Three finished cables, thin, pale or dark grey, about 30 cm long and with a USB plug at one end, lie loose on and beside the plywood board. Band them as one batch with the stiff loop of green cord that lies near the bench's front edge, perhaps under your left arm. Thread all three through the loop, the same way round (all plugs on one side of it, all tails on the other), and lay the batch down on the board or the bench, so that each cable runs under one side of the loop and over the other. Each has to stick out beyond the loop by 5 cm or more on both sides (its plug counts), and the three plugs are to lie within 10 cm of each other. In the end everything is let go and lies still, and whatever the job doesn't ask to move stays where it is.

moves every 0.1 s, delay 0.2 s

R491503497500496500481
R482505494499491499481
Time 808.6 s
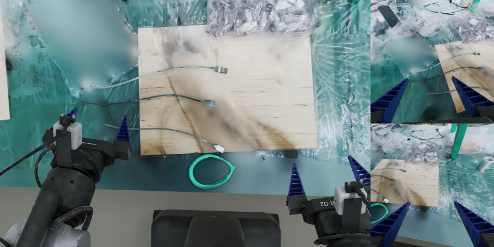C585 R553688233488556582599500515104e569626113 L444691257512558581599500485103e431647136

R465511489498482499470
R451514485498475499479
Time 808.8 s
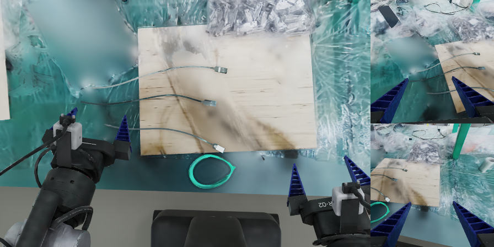C585 R551688232485556581598499519091e571626114 L444691257512558581599500485103e431647136

R443518482497471498469
R440518481497469498479
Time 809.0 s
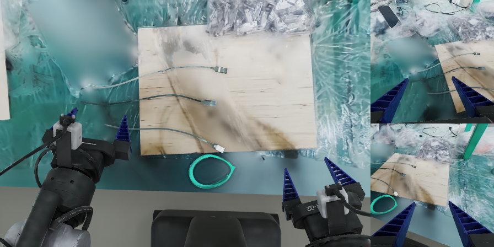C585 R543691230474558577594499533073e578626116 L444691257512558581599500485103e431647136

R439518480497468498470
R439518480497468498480
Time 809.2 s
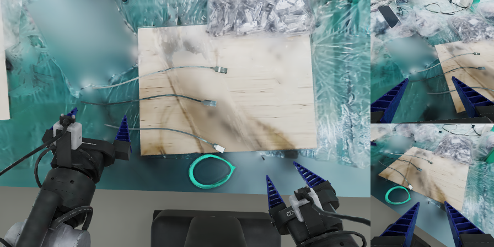C585 R531694226459560569585498552053e586628123 L444691257512558581599500485103e431647136

R442518482498472498486
R446519483498476498500
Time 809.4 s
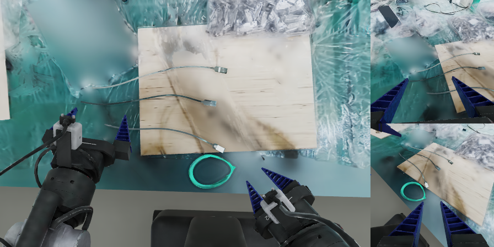C585 R518698223445562556571499570035e593631133 L444691257512558581599500485103e431647136

R455519485498484499500
R464519489499491500500
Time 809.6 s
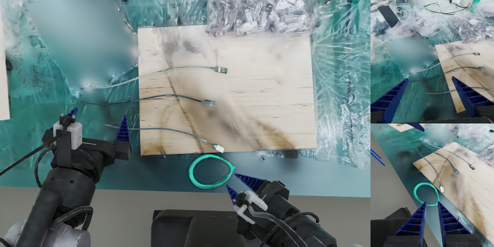C585 R507702220437564544557499582027e595636144 L444691257512558581599500485103e431647136

R477515492500497500500
R486510495
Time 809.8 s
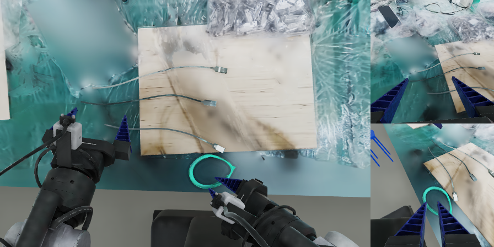C585 R498706218433564537548500588026e592641150 L444691257512558581599500485103e431647136

R494505496
R498503497
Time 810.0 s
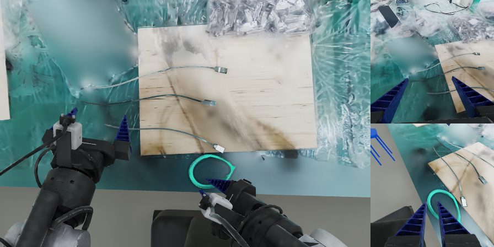C585 R494708217433564536547499588026e589643150 L444691257512558581599500485103e431647136

hold
hold
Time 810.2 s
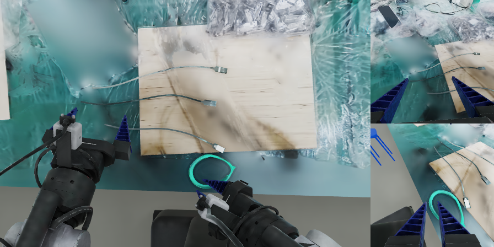C585 R493709216433564536547500588026e587644150 L444691257512558581599500485103e431647136

hold
hold
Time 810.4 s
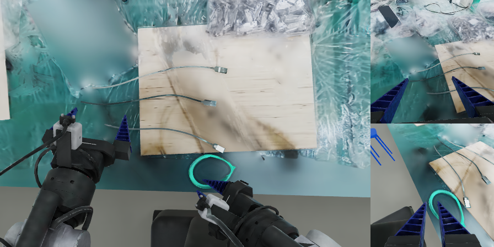C585 R493709216433564536547500588026e587644150 L444691257512558581599500485103e431647136

R499502499
R498504499
R498504499
R499505500
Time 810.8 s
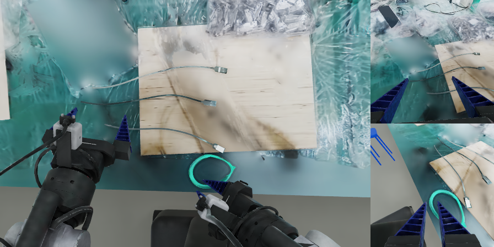C585 R493710216433564536547500588026e587644150 L444691257512558581599500485103e431647136

R499506500
R499505500
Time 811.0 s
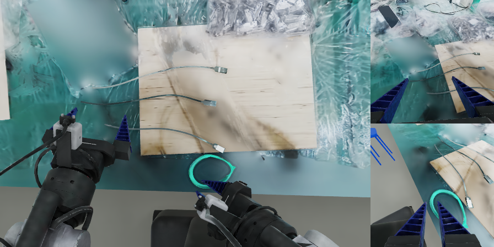C585 R492711216433564536547500588026e587644149 L444691257512558581599500485103e431647136

R499504500
R499504501
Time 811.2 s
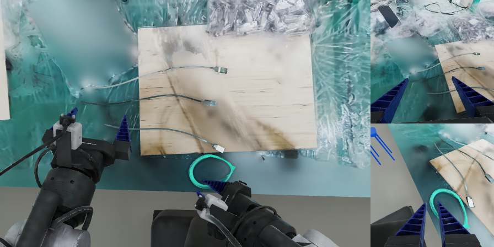C585 R492712215433564536547500588026e587644150 L444691257512558581599500485103e431647136

R499504500
R499503500
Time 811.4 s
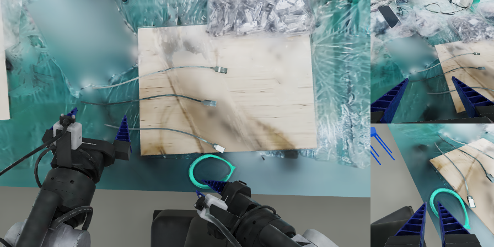C585 R492713216433564536547499588026e586644150 L444691257512558581599500485103e431647136

R499502500
R499502501
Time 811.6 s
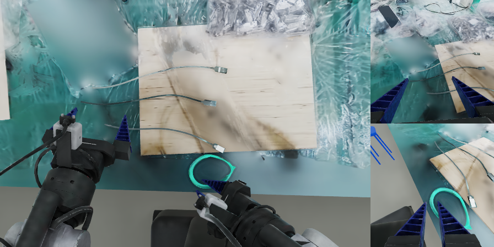C585 R492714216433564536547499588026e586645150 L444691257512558581599500485103e431647136

R499502501
R499502500
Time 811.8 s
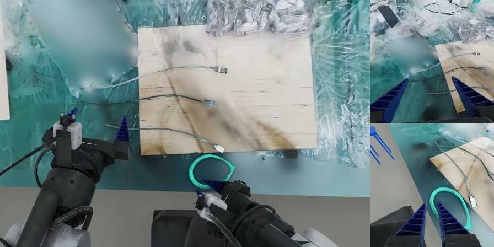C585 R492714215433565536547499588026e586645150 L444691257512558581599500485103e431647136

R499502500
R500502500
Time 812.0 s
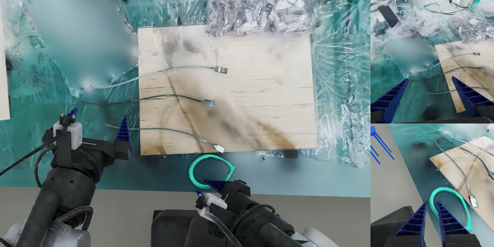C585 R492715216433564536547499588026e586645150 L444691257512558581599500485103e431647136

R500502500
R500503500
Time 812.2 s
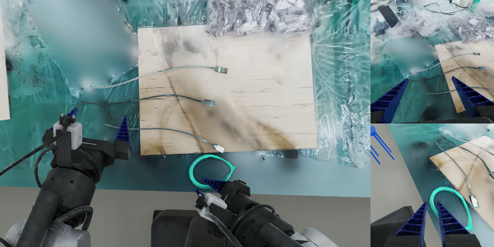C585 R492715216433564536547499588026e586645150 L444691257512558581599500485103e431647136

R500503500
R500500500
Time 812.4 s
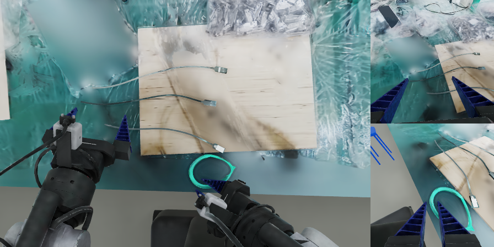C585 R492715216432564537547499588026e586645150 L444691257512558581599500485103e431647136

R500500500
hold
